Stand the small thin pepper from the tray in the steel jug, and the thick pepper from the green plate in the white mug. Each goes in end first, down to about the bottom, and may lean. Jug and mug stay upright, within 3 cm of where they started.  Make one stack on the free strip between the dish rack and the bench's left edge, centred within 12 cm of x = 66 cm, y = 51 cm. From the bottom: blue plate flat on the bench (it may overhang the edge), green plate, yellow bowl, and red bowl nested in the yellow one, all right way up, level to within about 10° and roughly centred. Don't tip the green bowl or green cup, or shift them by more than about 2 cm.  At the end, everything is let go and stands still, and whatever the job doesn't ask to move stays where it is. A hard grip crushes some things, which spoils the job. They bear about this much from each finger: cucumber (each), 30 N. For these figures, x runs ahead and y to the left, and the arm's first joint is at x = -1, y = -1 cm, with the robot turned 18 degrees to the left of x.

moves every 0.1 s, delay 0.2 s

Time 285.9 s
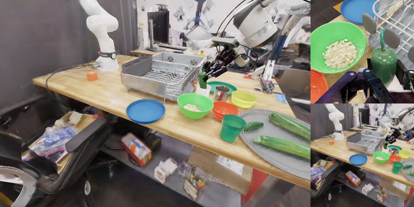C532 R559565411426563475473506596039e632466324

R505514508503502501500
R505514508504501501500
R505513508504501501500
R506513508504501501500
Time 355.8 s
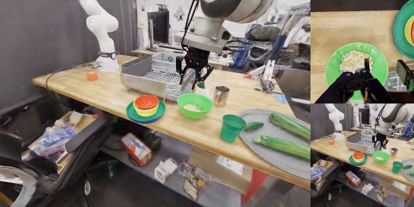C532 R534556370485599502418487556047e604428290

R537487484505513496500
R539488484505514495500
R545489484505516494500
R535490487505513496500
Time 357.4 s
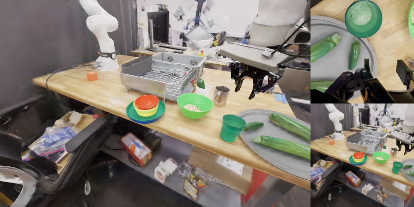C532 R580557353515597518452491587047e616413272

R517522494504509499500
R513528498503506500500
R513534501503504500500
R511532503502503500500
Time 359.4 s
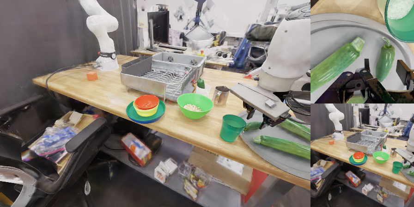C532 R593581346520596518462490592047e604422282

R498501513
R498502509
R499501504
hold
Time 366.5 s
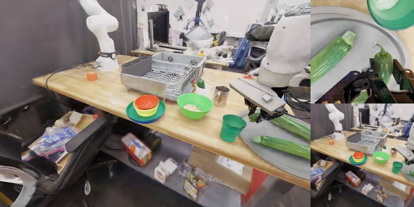C532 R594578349520596520466488593031e604421281

hold
R501502502
R500502502
R500502502
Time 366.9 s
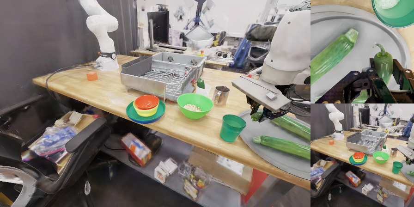C532 R595577349520596520465488593031e605420280

R500503502
R500503502
R500502502
R500502502
R499503502
R499503502
R499502502
R499502502
R498501502
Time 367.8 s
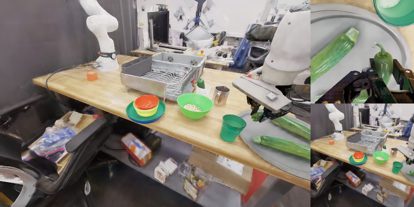C532 R595577348520596520465488593031e605420280

R498501502
R498501501
hold
hold
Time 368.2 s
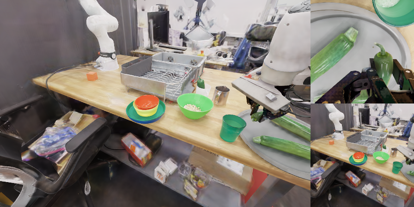C532 R595577349521596520465488593031e605420280

hold
hold
R496489506499500504500
R494479513497500507500
R491463523495500514500
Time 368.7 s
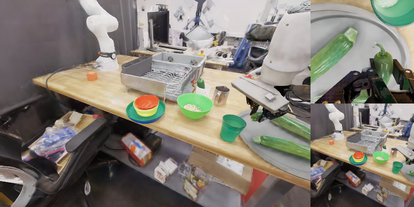C532 R595577349520596520465488593031e607420281

R491448531492500520500
R493437535491499524500
R495432534491498525500
R493432532490497525500
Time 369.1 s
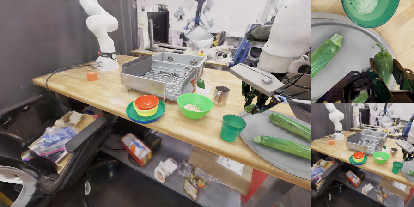C532 R590569359503599515470487595031e615418282

R488436529490496526500
R483440530490496527500
R480444532490496528500
R478448537490496528500
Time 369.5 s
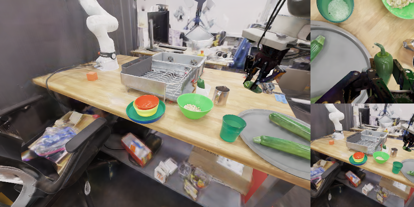C532 R589550371479597508475487596031e627414280

R477452542490496529500
R476465546491496528500
R476478549492496526500
R477489545493496523500
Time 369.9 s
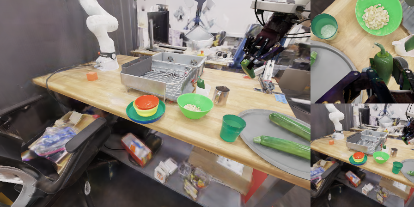C532 R586535382455589499478489597031e631415283

R477504543493496523500
R477513543493497524500
R479516539494497523500
R483525532494497524500
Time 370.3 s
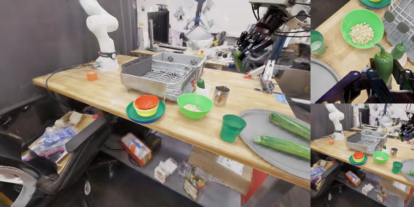C532 R582534394440579493479492597031e633423295

R485532525494497525500
R486531519495498524500
R490533512496498524500
R492533506496499524500
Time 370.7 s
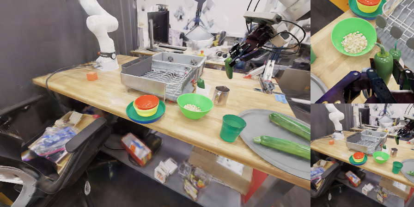C532 R580546401427567488480496598031e637436308

R493524503497499521500
R496524505499499516500
R497521507501499512500
R495514508502499509500
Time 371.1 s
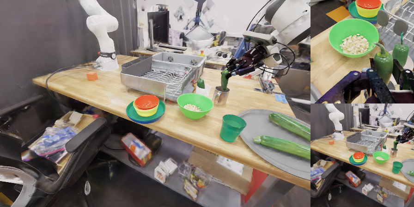C532 R581559401418555484480499598031e642448317

R495511507502499508500
R495508507502499508500
R496507506502499507500
R497505505502499507500
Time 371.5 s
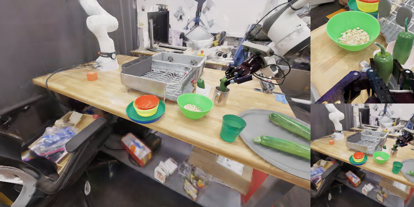C532 R582567402417553484480498598031e643455320

R497503504502499507500
R497501504502499506500
R497500503502499506500
R497499503502499506500
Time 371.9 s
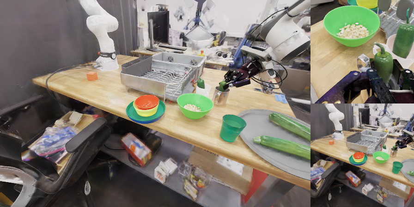C532 R583571403416552484481498598031e644459322

R497499502502499506500
R497499502502499506500
R497496502502499506500
R497494502502499505500
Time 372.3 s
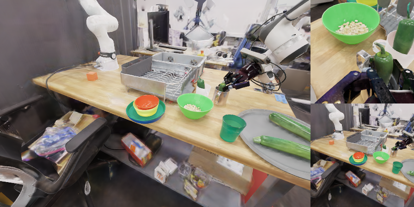C532 R583574403416552485481498598031e644461322

R496492502502499505500
R496491501502499505500
R496491501502499505500
R496491500502499505500
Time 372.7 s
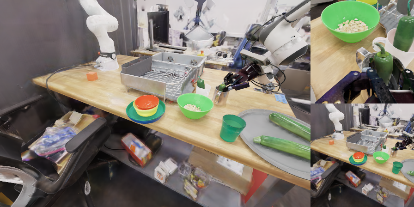C532 R584574403416552485481498598031e644462323

R496492501501499505500
R497494501501499504500
R499497501
hold
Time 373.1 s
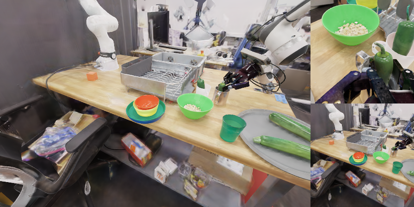C532 R583572403414549484480496598031e644462323

hold
hold
hold
hold
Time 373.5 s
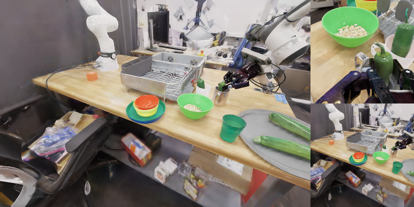C532 R583572404414548484479495598031e645462323

hold
R499499500500500500527
R499500499500500500527
R499500499500500499524
R500500499500500499516
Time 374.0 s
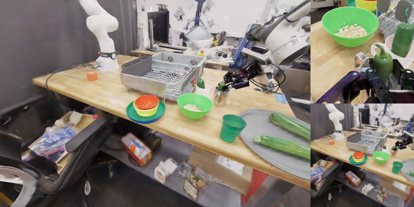C532 R583572404413548484479495598042e645462323

R500500499500500499507
hold
hold
hold
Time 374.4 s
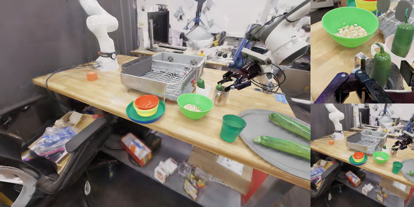C532 R582572404414548484479495598058e645462323

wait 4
R507495501
R514490502
R527480504
R537472505
R533457498
R525447490
R512449484
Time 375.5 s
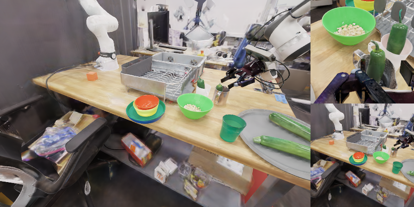C532 R589566406414548486480493598058e646458321

R502455478497499499500
R499471479496499499500
R499485482496499499500
R500495486496500499500
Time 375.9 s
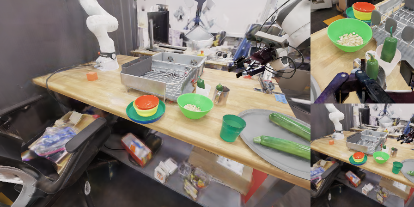C532 R592552405413548486480492598058e648451318

R501499489497500500500
R501500492
R501499494
R502497496
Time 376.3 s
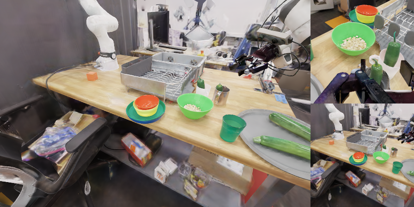C532 R591552402413548485480493598058e647448316

R502496498
R502497499
R501498499
hold
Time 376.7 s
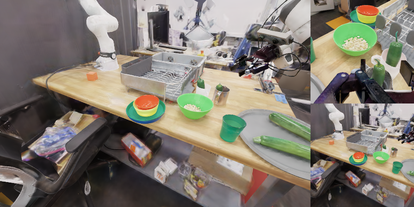C532 R592551402413548485480495598058e648447316

hold
hold
hold
hold
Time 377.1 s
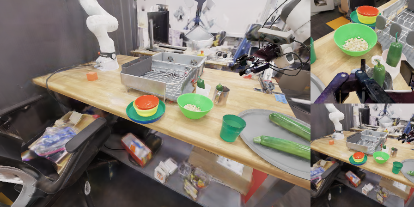C532 R592551401413548485480495598058e648447315

hold
hold
hold
hold
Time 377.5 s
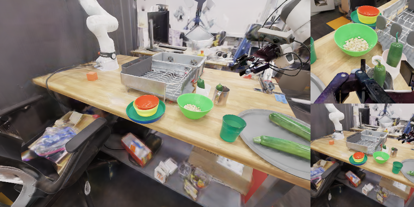C532 R592551401413548485480495598058e648447315

hold
hold
hold
hold
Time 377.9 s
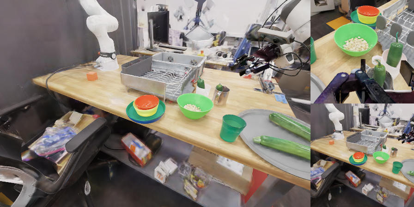C532 R592551401413548485480495598058e648447315

hold
hold
hold
hold
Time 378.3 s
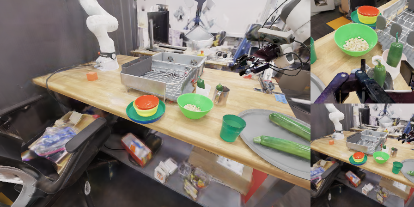C532 R592551401413548485480495598058e648447315

done
